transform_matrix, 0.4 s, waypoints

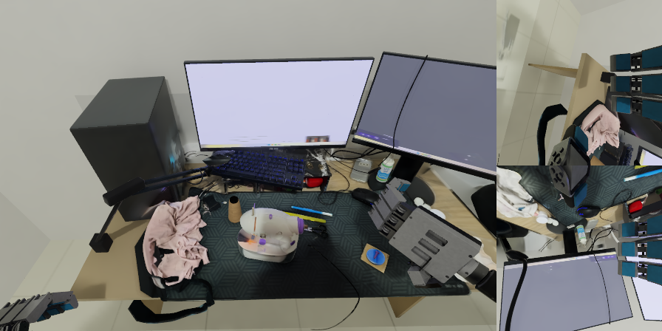R 483 -408 227, 65 -67 -36, -73 -41 -55, 72, tips -99 -54 143, -120 -142 145, -93 -158 142, -66 -175 139. L 286 408 117, 52 -10 -85, 65 69 31, 53, tips -101 61 138, -108 129 141, -79 143 138, -50 154 133. Base. Camera 128 1 743, 75 1 -66, 0 -100 -1
right matrix: -0.221 -0.726 0.651 0.483 -0.625 -0.407 -0.666 -0.408 0.748 -0.555 -0.364 0.227; gripper: 0.072; thumb: -0.099 -0.054 0.143; index: -0.120 -0.142 0.145; middle: -0.093 -0.158 0.142; ring: -0.066 -0.175 0.139
left matrix: -0.556 0.651 0.517 0.286 0.715 0.692 -0.102 0.408 -0.424 0.313 -0.850 0.117; gripper: 0.053; thumb: -0.101 0.061 0.138; index: -0.108 0.129 0.141; middle: -0.079 0.143 0.138; ring: -0.050 0.154 0.133
base: 0.000 0.000 0.000

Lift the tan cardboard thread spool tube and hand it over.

right matrix: -0.221 -0.726 0.651 0.483 -0.625 -0.407 -0.666 -0.408 0.749 -0.554 -0.364 0.227; gripper: 0.074; thumb: -0.100 -0.054 0.142; index: -0.120 -0.141 0.145; middle: -0.092 -0.158 0.142
left matrix: -0.556 0.651 0.517 0.286 0.714 0.692 -0.102 0.408 -0.424 0.312 -0.850 0.117; gripper: 0.055; index: -0.108 0.129 0.140; middle: -0.079 0.142 0.138; ring: -0.050 0.153 0.133
base: 0.004 -0.019 -0.027
